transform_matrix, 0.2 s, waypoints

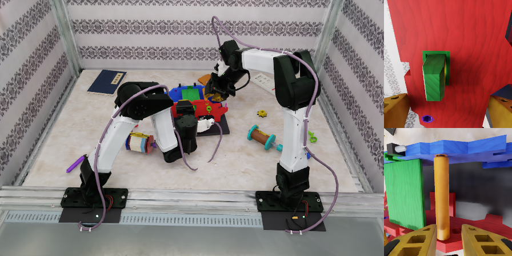R 375 -64 123, 22 50 -84, 9 -87 -49, 21. L 334 39 87, 99 14 -1, -1 0 -100, 70. Camera -534 -14 820, 73 2 -69, 2 -100 0
right matrix: 0.971 0.087 0.223 0.375 -0.036 -0.868 0.495 -0.064 0.237 -0.489 -0.840 0.123; gripper: 0.021
left matrix: 0.139 -0.009 0.990 0.334 -0.990 0.005 0.139 0.039 -0.006 -1.000 -0.009 0.087; gripper: 0.070

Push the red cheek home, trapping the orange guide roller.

right matrix: 0.960 0.109 0.257 0.379 -0.041 -0.855 0.518 -0.067 0.276 -0.508 -0.816 0.143; gripper: 0.020
left matrix: 0.162 0.001 0.987 0.337 -0.987 -0.005 0.162 0.042 0.005 -1.000 0.000 0.088; gripper: 0.029
